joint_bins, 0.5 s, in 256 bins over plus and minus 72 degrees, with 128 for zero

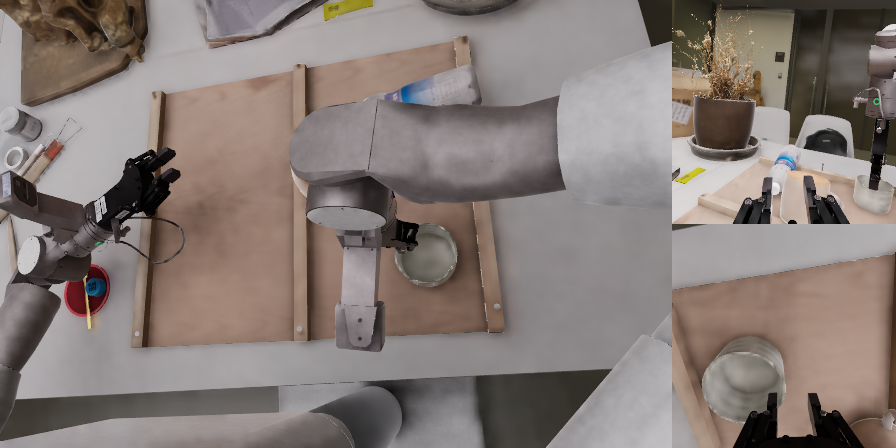R joints 101 45 -123 -123 -6 -4 65, 266 -138 81, -3 2 -100, 19 98 1, 28. L joints 0 42 23 -81 -59 -23 -66, 393 141 164, 32 -91 26, -95 -30 13, 28. Camera 131 -218 706, 26 22 -94, -6 -97 -25

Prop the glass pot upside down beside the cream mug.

122 125 122 132 122 131 121 104 128 128 128 128 128 128 128 106
